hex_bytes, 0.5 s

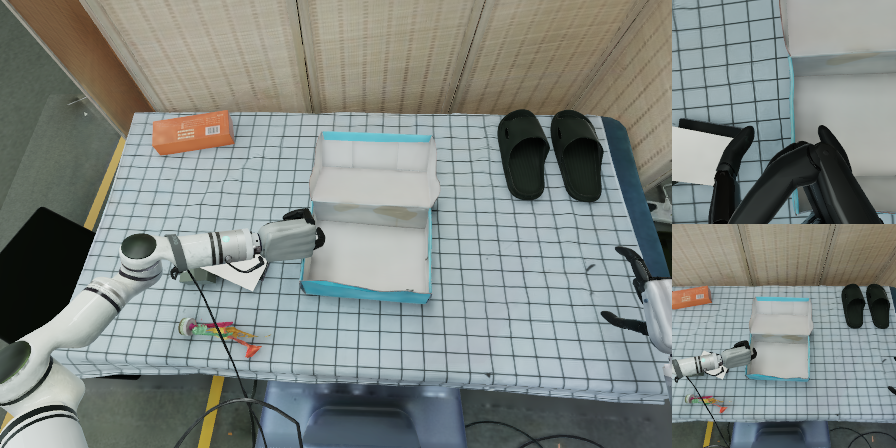R 429 651 166, -49 66 58, 2 -65 76, 105, tips -30 65 141, -36 157 141, -34 81 86, -46 80 70, -60 81 56. L -120 735 319, 0 94 35, 99 6 -15, 63, tips 33 84 127, 52 136 141, 45 79 82, 56 80 65, 68 77 50. Camera 879, -5 91 40, 100 6 0

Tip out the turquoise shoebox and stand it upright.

80080080080080080000080080080080080080080080080080080080080080080082D7295E57FB8097FF37080D7DC8227F6839802800800800800800800800800800
